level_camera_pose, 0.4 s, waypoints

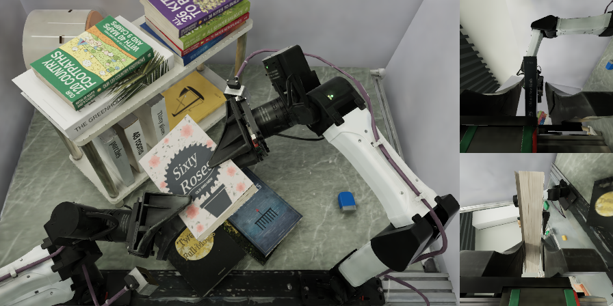R 1 573 325, -89 37 -28, 35 93 11, 25. L -45 602 248, 94 -31 -15, 33 94 11, 51. Camera 957, 3 86 52, 100 -4 0
R500643331411537472535593511025 L489651312594469485533594511051

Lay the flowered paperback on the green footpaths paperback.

R500643331411536472535593511014 L488648312593466485536592513019
